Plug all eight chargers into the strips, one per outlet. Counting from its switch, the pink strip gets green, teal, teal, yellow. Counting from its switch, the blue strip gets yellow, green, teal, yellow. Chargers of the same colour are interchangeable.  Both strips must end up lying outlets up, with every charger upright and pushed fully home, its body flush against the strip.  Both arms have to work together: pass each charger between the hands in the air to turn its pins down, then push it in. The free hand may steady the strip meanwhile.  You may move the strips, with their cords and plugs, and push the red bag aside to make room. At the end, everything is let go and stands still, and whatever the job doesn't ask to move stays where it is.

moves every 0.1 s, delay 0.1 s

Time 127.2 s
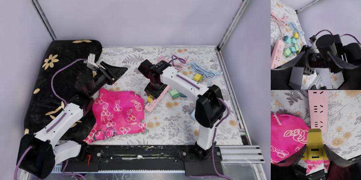C559 R525711365510597522577506436027 L490663376567498575531409471043

hold
hold
hold
R499499501
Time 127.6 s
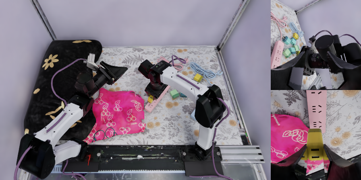C559 R526711365511597521577505436026 L490662376567498575530410470043

hold
R499499501
hold
R498499500
R498499500
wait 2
R499499501
R499499502
R498500504
R497500506501501501490
R494504506
R493509506500500501490
R492518503499499499490
R491525501497498498490
R493525499497498498490
R495522497497498498490
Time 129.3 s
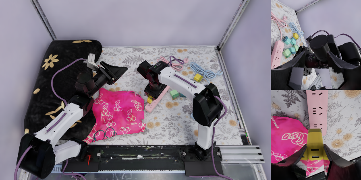C559 R525716365513597519577502436026 L490662376567498575530409470043

R496516496
R497512497
R497510497
R498509497
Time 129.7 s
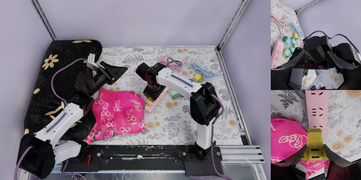C559 R524718365514597518577501436026 L490662376567498575530409470043

R498508498
R498508498
R498507498
R498507497
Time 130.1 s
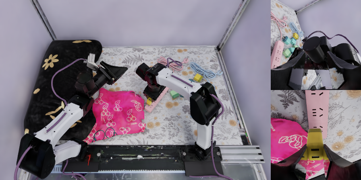C559 R524719365514597518577501436026 L490662376567498575530409470043

R498505498
R499503499
hold
hold
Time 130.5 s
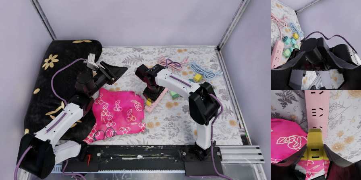C559 R524720364514597517578500437026 L490662376567498575530409470043

hold
R502496499
R504493499499501499490
R504485501501502500490
R503478504503502501490
R501478506504502502490
R498479509504501503490
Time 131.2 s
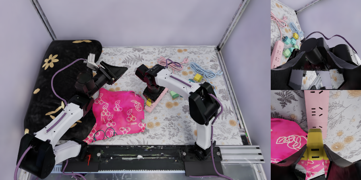C559 R524720364514598517578500437026 L490662376567498575530409470043

R498489505503500502490
R497498502501500501490
R498502500500499500490
R500506498498500499490
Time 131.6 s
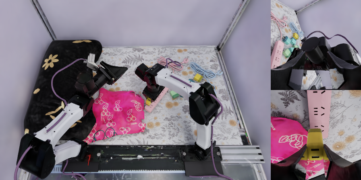C559 R523719365513598518578501437026 L490662376567498575530409470043

R501505499
R501505499
R501502499
hold
hold
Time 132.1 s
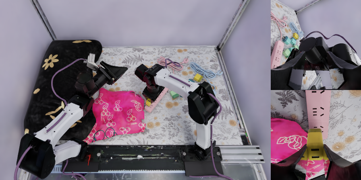C559 R523721364514598516578499437026 L490662376567498575530409470043

hold
R501502500500500499490
R501505500499500498490
R501507500
R502508500498500498490
R501507500
R501507499498500498490
R501509500
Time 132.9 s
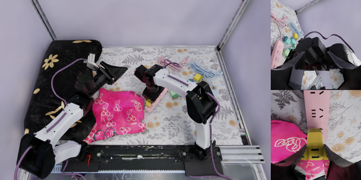C559 R524723364515598515578497437026 L490662376567498575530409470043

R501512500500500499490
R504517496498500498490
R507520493496500496490
R509524490494500494490
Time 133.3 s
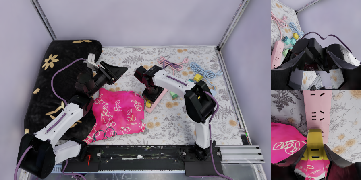C559 R524725364516598514578496437026 L490662376567498575530409470043

R512529487493500493490
R513530486491500492490
R515533484490500491490
R515532483490500491490
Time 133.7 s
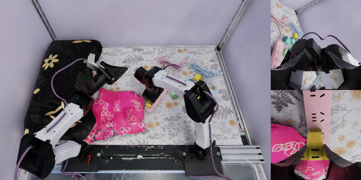C559 R524726364516598514577496437026 L490662376567498575530409470043

R515532483490500491490
R515532483490500491490
R515532483490500491490
R515532483490500491490
R515532483490500491490
R515532483490500491490
R515532483490500491490
R507515491495500495518
R500498500499500499518
R504494495497500497516
R505483494497500498500
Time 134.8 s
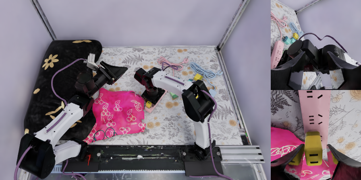C559 R524729364518598512577493437043 L490662376567498575530409470043

R509467498498503498514
R512455504498507499514
R531456519499517499510
R550464530498526498500
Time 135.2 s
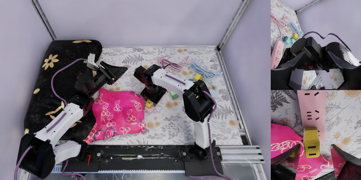C559 R525723364519598510576492436056 L490662376567498575530409470043

R574479531495535496500
R584486529493538495500
R586492520492539495500
R585495514491538495500
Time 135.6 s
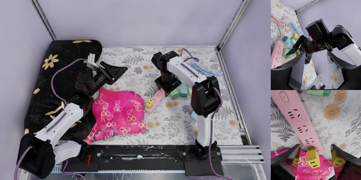C559 R546717376523597501550489414057 L490662376567498575530409470043

R585496506491539496500
R585496501491539496500
R584497497492539498500
R582499495494539499500
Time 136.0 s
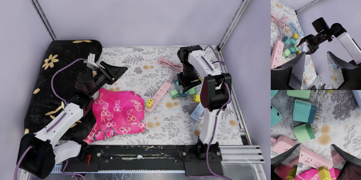C559 R578718380522596482506481402057 L490662376567498575530409470043

R565507493496533501500
R549514492497528502500
R525515488497518502500
R508516486496510502500
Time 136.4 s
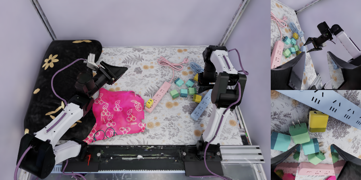C559 R598721378514596474475478406057 L490662376567498575530409470043

R500511489496506502500
R500505493498504501500
R500501497499503500500
R500500496
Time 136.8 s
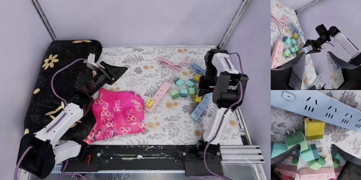C559 R597725376512595471472475407057 L490662376567498575530409470043

R501499497
R501499496
R501499496
R500499496
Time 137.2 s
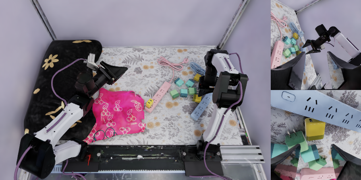C559 R597725376512595471472476407057 L490662376567498575530409470043

R500498497
R500498497
R500504503507501503493
R500511510515501506493
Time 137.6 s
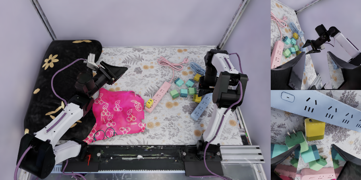C559 R597725376511595471471475408055 L490662376567498575530409470043

R501515503516502506494
R503511502518502505500
R503507507516501502500
R502507511513499501500
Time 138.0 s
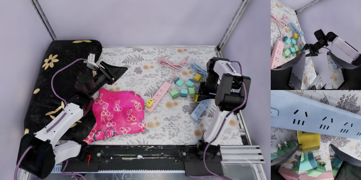C559 R597732371505597475467478408050 L490662376567498575530409470043

R502509514510498500500
R502513511507498500500
R502512505505498500500
R502509505504498500500
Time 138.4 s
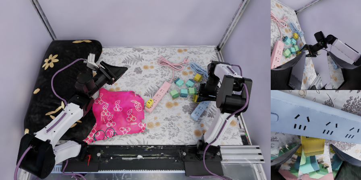C559 R597735371504598481466483407050 L490662376567498575530409470043

R502505506504498500500
R502502507503498500500
R501501507503498500500
R501501506503498500500
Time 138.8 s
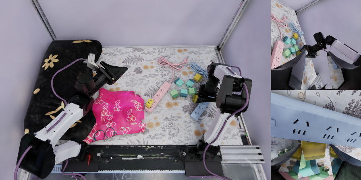C559 R597737371504598482466484407050 L490662376567498575530409470043

R501501506503498500500
R501501506503498500500
R501500505502498500500
R501500503
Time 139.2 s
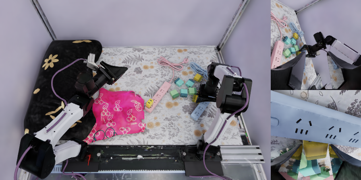C559 R598737372504599483466486407050 L490662376567498575530409470043

hold
hold
hold
hold
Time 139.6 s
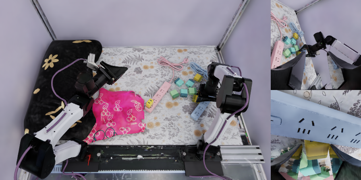C559 R598737373504599484467486406050 L490662376567498575530409470043

R500500500500500500476 L507499503505500502526
R500500500500500500476 L515498507510500503526
R500499500500500500483 L535512508512503505519
R500499500500500500486 L552522507514506507500
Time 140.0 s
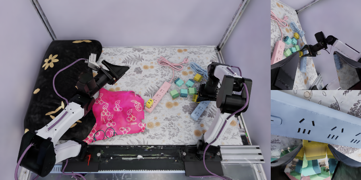C559 R598737373504599484467486406041 L493665377567498574531410470069

R498494494497500501486 L562531500515508509500
R497489489495500501486 L563535495515507509500
R492474500501499503490 L559534488517506508500
R488460513509498504490 L557533484518506506500
